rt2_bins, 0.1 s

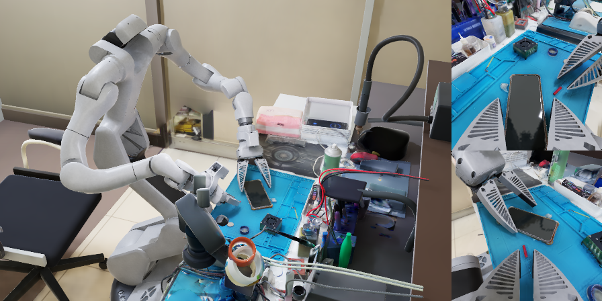R 429 -105 36, 35 61 -71, 87 -50 -1, 25. L 479 -3 39, 36 -56 -75, -84 -54 1, 100. Camera 887 -1467 1244, -28 78 -56, 94 34 0

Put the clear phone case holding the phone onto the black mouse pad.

0 128 128 128 128 128 128 202 129 127 127 128 128 128 39
